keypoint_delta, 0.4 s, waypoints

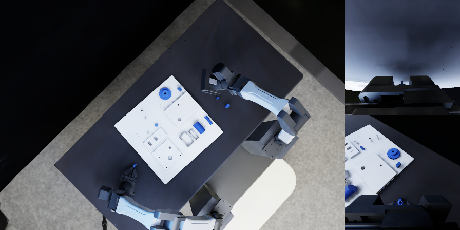R 177 1375 247, -61 79 5, 8 1 100, 33. L -184 1408 -136, 18 85 49, -95 3 30, 9. Camera 1428, 0 100 8, 100 0 0

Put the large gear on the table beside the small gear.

R350465477487497518517496547 L499500500504500499495500502
